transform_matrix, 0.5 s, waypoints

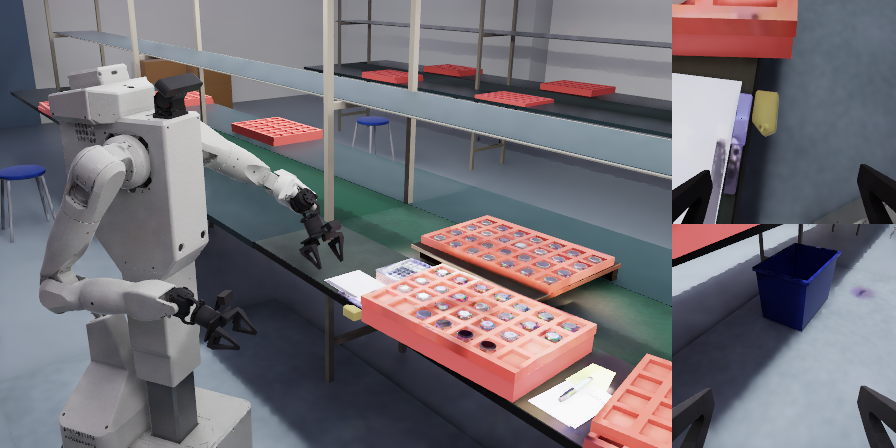R 453 -242 49, 95 1 -33, 1 -100 0, 89. L 544 130 140, 54 -25 -80, -42 -91 0, 90. Base. Camera 1284 -1603 952, -36 87 -34, 92 38 0
right matrix: 0.326 0.008 0.945 0.453 0.001 -1.000 0.008 -0.242 0.945 -0.002 -0.326 0.049; gripper: 0.089
left matrix: 0.730 -0.422 0.538 0.544 -0.338 -0.907 -0.253 0.130 0.594 0.002 -0.804 0.140; gripper: 0.090
base: 0.000 0.000 0.000

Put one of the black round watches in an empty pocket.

left matrix: 0.766 -0.482 0.425 0.609 -0.422 -0.876 -0.232 0.090 0.485 -0.002 -0.875 0.168
base: 0.000 0.000 -0.001
